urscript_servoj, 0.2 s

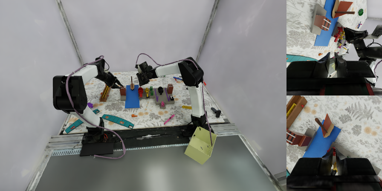R joints 41 115 82 -10 8 8, 408 29 95, 65 38 -66, 50 -87 -1, 9. L joints -6 75 59 -41 27 -47, 291 179 177, 44 -49 -75, 38 -65 65, 17. Camera -381 67 707, 73 -6 -69, -8 -100 0
servoj([0.7085, 2.0098, 1.4394, -0.1712, 0.1417, 0.1330]) # right
rq_move(228) # right
servoj([-0.0967, 1.3169, 1.0352, -0.7173, 0.4684, -0.8124]) # left
rq_move(205) # left

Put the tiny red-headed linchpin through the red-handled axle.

servoj([0.7101, 2.0122, 1.4385, -0.1578, 0.1473, 0.1325]) # right
rq_move(255) # right
rq_move(201) # left
